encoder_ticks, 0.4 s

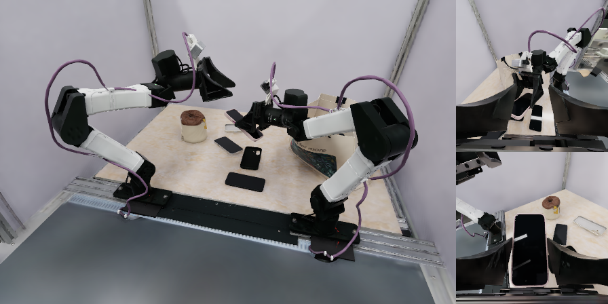R joints 39 68 32 33 -34 11, 225 -5 235, 31 95 -5, 92 -31 -23, 75. L joints -33 53 43 25 49 -11, 179 36 372, 12 -98 17, -99 -12 -1, 72. Camera -570 -147 668, 79 20 -57, 24 -97 0
2487,2819,2414,2418,1666,2168,75,1670,2656,2542,2334,2603,1926,72

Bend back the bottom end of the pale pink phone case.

2416,2786,2330,2563,1421,2125,60,1668,2729,2505,2458,2675,1888,73
